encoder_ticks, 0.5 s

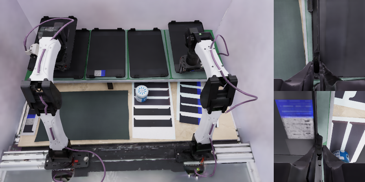R joints 3 111 107 -81 8 93, 389 -276 158, 9 -15 -98, -100 1 -9, 10. L joints -2 116 121 -89 -27 -90, 407 334 189, 10 45 -89, 99 -3 10, 10. Camera -180 19 963, 49 -6 -87, -6 -100 3
2077,3310,3267,1130,2145,3111,10,2020,3372,3427,1040,1741,1019,10

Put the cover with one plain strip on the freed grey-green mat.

2076,3301,3257,1133,2149,3111,0,2020,3372,3427,1040,1741,1019,0
